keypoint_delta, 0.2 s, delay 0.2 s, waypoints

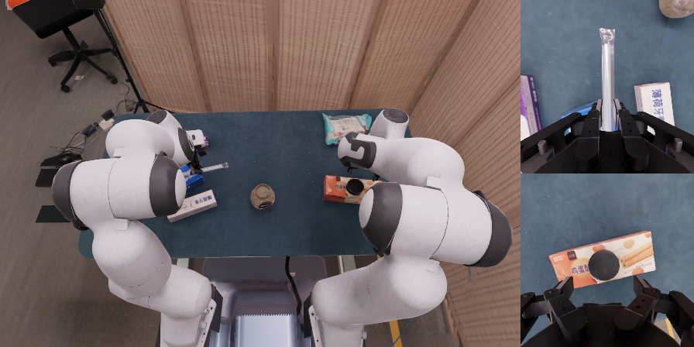R 366 970 557, 0 100 0, 94 0 -35, 82. L -248 1012 613, 20 98 5, 25 0 -97, 15. Camera 1124, -1 86 50, 100 1 0

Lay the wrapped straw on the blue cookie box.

R500501500505499499496499502 L438498488497501513504501485
